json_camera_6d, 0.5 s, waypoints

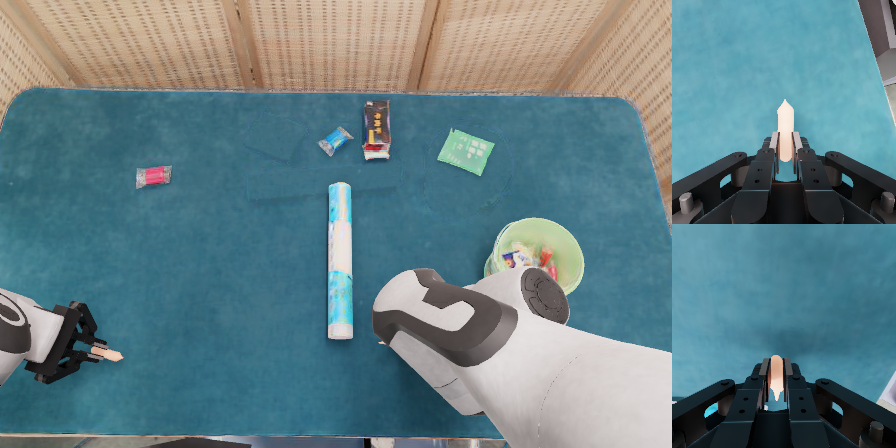R 126 198 804, -32 36 88, 8 93 -36, 11. L -407 212 794, 28 43 86, -26 90 -36, 11. Camera 872, 1 -36 -93
{"right": {"position": [0.126, 0.198, 0.804], "rotation": [0.945, 0.048, 0.324, 0.075, 0.931, -0.358], "gripper": 0.011}, "left": {"position": [-0.407, 0.212, 0.794], "rotation": [0.925, 0.120, -0.361, -0.257, 0.897, -0.361], "gripper": 0.011}}

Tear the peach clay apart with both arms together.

{"right": {"position": [0.134, 0.210, 0.824], "rotation": [0.949, 0.034, 0.312, 0.084, 0.930, -0.359], "gripper": 0.000}, "left": {"position": [-0.414, 0.227, 0.813], "rotation": [0.926, 0.133, -0.353, -0.265, 0.896, -0.357], "gripper": 0.000}}
